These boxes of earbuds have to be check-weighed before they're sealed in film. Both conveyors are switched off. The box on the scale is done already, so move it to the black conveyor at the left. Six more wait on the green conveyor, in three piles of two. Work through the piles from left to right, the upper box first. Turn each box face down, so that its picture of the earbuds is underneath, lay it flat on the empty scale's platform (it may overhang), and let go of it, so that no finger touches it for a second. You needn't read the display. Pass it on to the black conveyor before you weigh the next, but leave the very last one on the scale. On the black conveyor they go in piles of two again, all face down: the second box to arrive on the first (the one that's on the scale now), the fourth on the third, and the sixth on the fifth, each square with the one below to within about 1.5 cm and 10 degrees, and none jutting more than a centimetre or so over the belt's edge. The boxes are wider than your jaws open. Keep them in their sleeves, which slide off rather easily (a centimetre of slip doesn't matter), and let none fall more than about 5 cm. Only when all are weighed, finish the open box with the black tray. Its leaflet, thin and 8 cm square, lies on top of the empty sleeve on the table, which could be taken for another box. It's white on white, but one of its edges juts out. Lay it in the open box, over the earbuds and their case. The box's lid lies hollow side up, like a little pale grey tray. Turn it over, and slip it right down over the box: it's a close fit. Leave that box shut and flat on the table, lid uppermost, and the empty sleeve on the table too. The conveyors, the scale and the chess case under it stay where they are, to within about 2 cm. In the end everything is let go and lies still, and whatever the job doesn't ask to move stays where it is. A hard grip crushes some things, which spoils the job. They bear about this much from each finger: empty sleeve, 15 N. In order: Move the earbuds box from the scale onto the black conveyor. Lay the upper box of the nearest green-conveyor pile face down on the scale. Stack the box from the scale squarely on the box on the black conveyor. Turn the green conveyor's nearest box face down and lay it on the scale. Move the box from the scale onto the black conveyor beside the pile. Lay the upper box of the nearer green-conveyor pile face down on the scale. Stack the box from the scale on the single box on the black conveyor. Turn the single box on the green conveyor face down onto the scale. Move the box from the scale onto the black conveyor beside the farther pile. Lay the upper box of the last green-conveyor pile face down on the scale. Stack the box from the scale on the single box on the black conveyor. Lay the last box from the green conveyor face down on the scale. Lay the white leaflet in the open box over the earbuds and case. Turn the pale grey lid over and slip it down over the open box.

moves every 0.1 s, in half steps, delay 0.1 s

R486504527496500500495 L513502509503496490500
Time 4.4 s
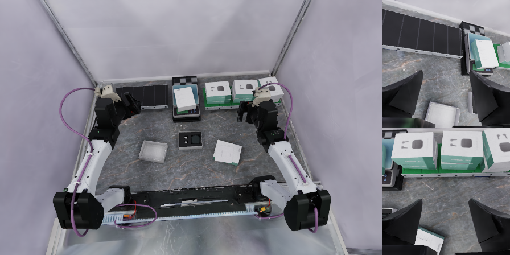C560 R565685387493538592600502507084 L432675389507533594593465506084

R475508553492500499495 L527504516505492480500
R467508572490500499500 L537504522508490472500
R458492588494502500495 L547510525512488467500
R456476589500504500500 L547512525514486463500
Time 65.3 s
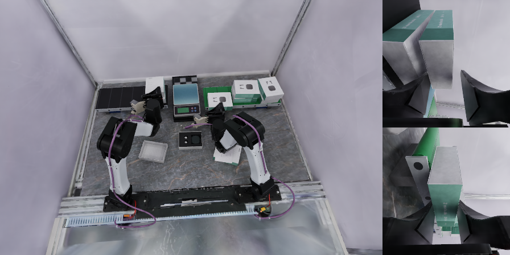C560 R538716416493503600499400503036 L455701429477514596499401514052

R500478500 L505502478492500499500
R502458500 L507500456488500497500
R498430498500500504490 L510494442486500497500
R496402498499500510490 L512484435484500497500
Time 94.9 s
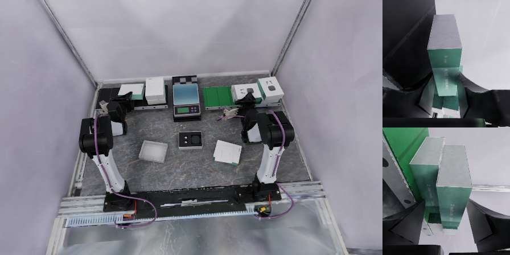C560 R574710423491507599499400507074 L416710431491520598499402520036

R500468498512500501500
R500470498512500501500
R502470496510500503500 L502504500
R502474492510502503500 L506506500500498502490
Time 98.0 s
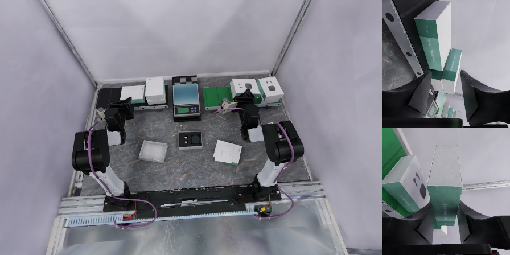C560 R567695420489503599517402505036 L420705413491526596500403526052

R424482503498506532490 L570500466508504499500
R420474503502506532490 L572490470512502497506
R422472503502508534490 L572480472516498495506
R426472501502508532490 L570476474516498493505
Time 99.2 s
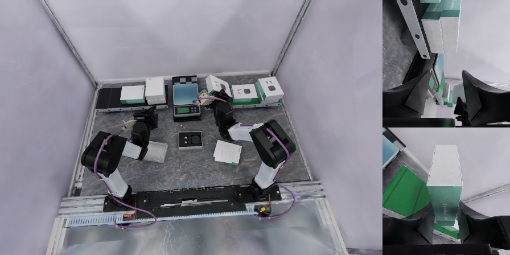C560 R534691418487504599566426511036 L457706400500513599502401513058

R498498508487508611490 L578512469508496495506
R496484508491506618490 L572510470508494493505
R492480505496504590490 L543506483506492492500
R490480505495502606490 L516498493504490492500
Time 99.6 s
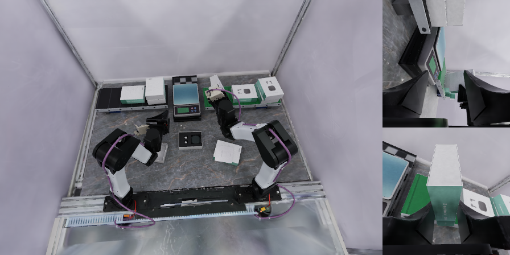C560 R536693418491505599594466511036 L471709394503510599503401510064

R488486505490502624490 L496490504504490492500
R490490503487502649490 L494492508504492494500
R492492501486502663490 L496496506502496494500
R490498497483502671490 L500498506
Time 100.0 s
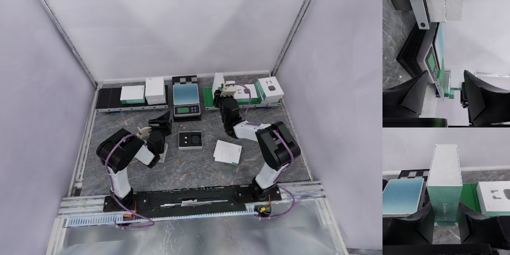C560 R536691419491504600598516508036 L470708394499508600501400508064

R486498497485500675490 L502500506
R454492499491506642490 L504500504
R426488501497512606490 L502500504
R420494503498512568490
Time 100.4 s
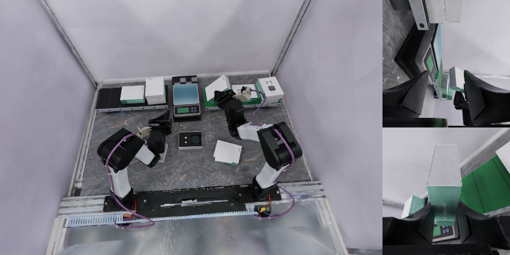C560 R535692419492506599564577500036 L470707395499508600499400508064

R410498504499510548490
R413490509499510540490
R415492511500512536490
R433500508498510526490
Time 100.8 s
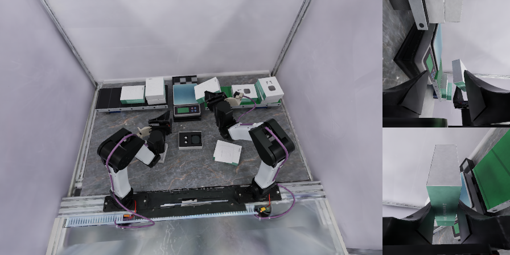C560 R519691418492506600541591498036 L470707395499507600499400507064

R430512506496510524490
R430520506493510524490
R413520507492510526490
R430518504493506520490
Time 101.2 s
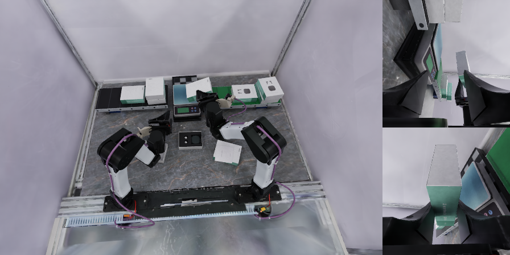C560 R508691417493507600530595496036 L470707395499507600499400507064

R436530502493506524490
R448540503492508526490
R448546505492508526490
R454552501493506524490
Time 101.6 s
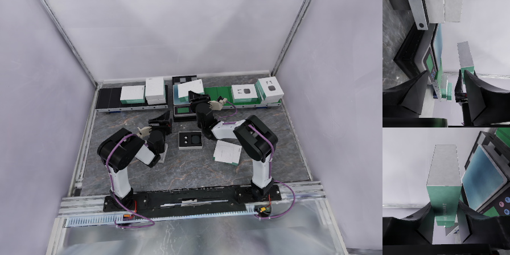C560 R501694417493509599521598493036 L470707395499507600499400507064

R468546502495504524490
R482538505497506522490
R488530507499506520490
R488524505501506518490
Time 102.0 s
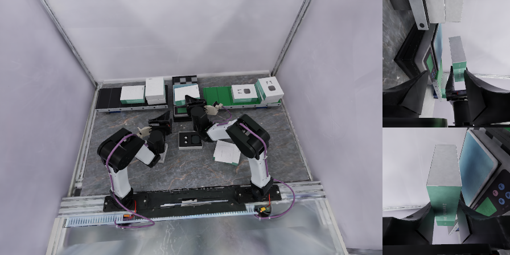C560 R497701417493513599512598488036 L470707395499508600499400508064

R488520505501504516490
R488520503503504514490
R486522503501504514490
R486522501501504512490
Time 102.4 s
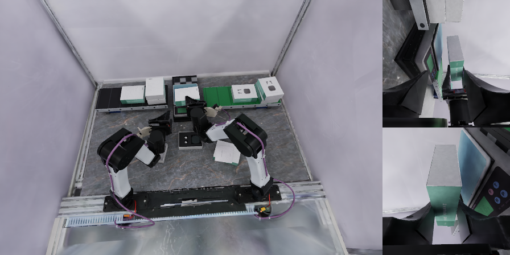C560 R497704417493513599506599487036 L470708395499508600499400508064

R488518501501504510490
R488512501504502506490
R488508501504502506490
R488508499
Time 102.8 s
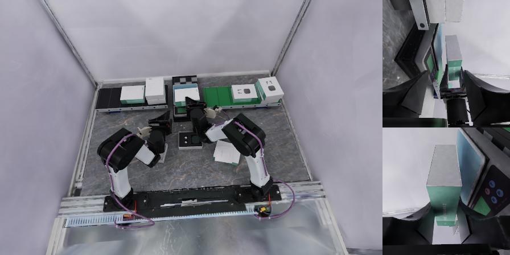C560 R496705417493513599503599487036 L470708395499508600499400508064

R488510499
R488512499
R490512499
R492502501
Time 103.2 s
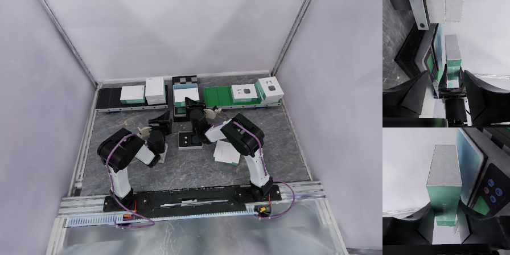C560 R496706417493513599502599487036 L470708395499508600499400508064

R498492504
R500486504
R500490502
hold
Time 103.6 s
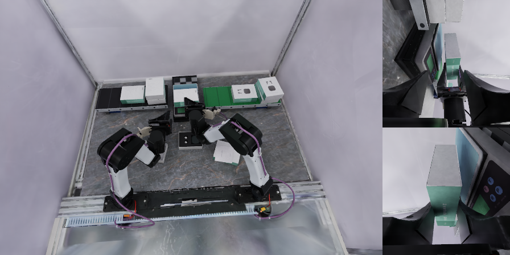C560 R495706417494512599501599488036 L470708395499508600499400508064

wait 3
R500512500 L502500500
R500524502502500498490
R500534502
R500544504504502498490
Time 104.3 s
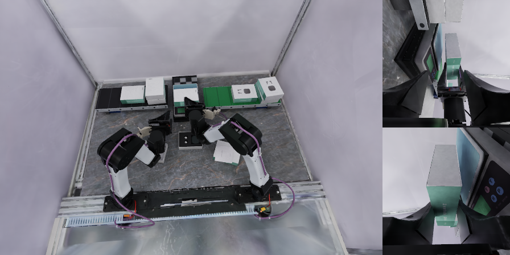C560 R495707417494511599500599489036 L470708395499508600499400508064

R502534502
R502516500
R502504500502500496524
R502506500502500496524
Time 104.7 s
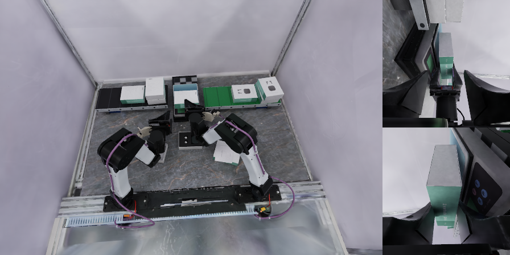C560 R495711418495510599499599490036 L470708395499508600499400508064

R502508500500500496523
R502512500498500494500
R502516498499498492500
R502516498497498492500
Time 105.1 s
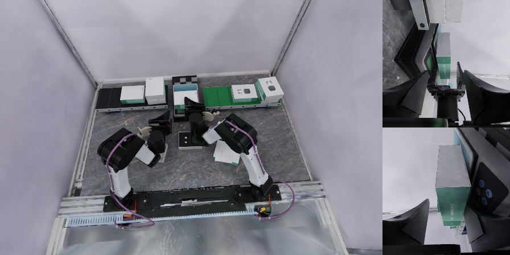C560 R495710418495508600498600492059 L470708395499508600499400508064

R502516498498500494500
R500514498
R502512500
R502508498
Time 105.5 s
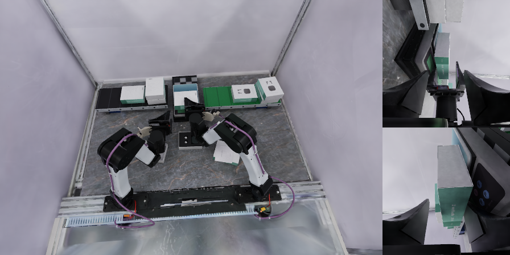C560 R495711418495509599500600491059 L470708395499508600499400508064

hold
R504500476
R507498454
R508498432
R509492420
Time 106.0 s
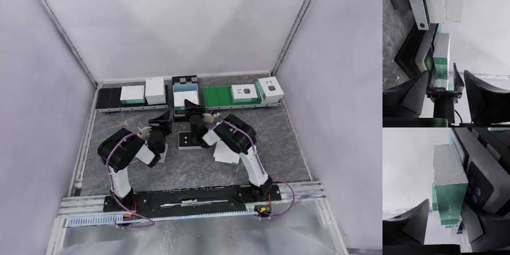C560 R495713415495509599501600491059 L470708395499508600499400508064

R527472448495494486500
R550460477492490473500
R570450504490486461500
R577458515487480451500
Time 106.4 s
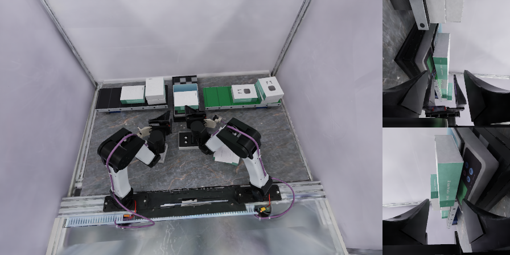C560 R499707407492510599508599490059 L470708395499508600499400508064

R579484513480476443500
R574508507474472436500
R570516500470470434500
R570518496470470432500 L498500500
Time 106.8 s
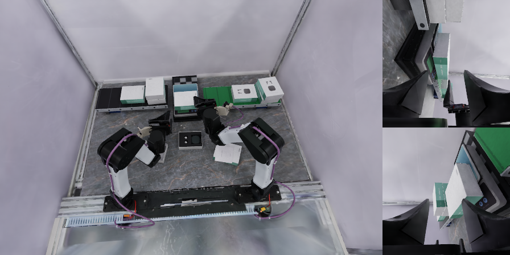C560 R511699412488516598530594488059 L470708395499508600499400508064

R565518494472470438500 L528500508
R556510496473472444500 L557502516
R544502495479474453500 L573502521502500500500
R542496495481476457500 L587506517
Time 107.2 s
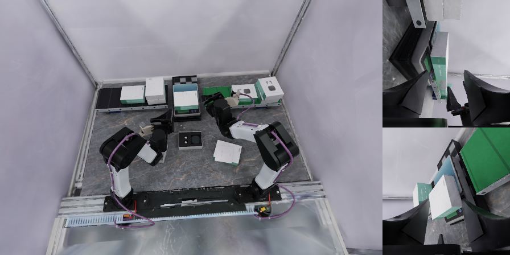C560 R522699414485529594555582483059 L477707398500506600498400506064

R544494495482478461500 L581510515
R548490497482478461500 L581510517500496502500
R536490494486482471500 L558510510
R536486494486482471500 L558514510
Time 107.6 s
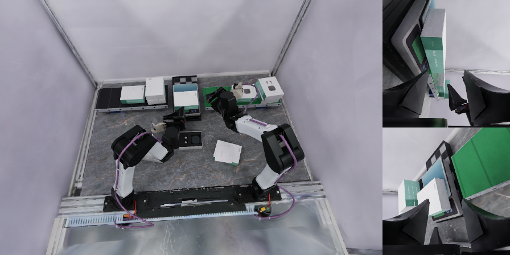C560 R528698415484538591570570483059 L491706401501504600497400504064

R537486492486482471500 L560514510498496506500
R546480497486482467500 L579508517
R540478497490486475500 L565512510
R548478495488484469500 L538518508496498508500
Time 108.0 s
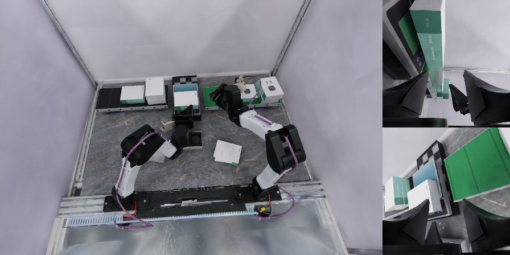C560 R533696416484544588578560485059 L500706403500502600496400502064

R556478496484480461500 L509522511496498508500
R574480509483478455500 L503522518496498508500
R585486521481476451500 L505520522496498506500
R584516529479478455500 L507516520496500506500
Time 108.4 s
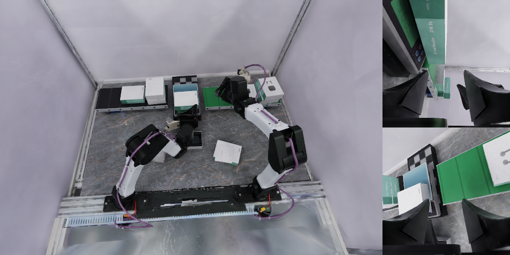C560 R541690420486548586588546489059 L504708404500503600496400503064

R580548533475478456500 L501514520498498506500
R574564533474480462500 L499514520498500506500
R553552519480484473500 L499516514498500506500
R553536525483484477500 L499514508496500506500
